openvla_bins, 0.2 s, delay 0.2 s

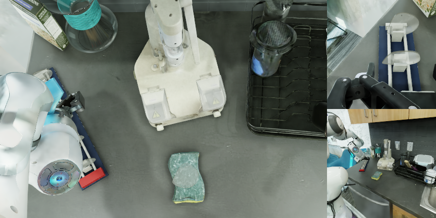R -271 -15 923, -30 -38 88, 87 -48 8, 88. Camera 888, -10 -31 -95

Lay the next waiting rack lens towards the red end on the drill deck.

128 128 128 128 128 129 250
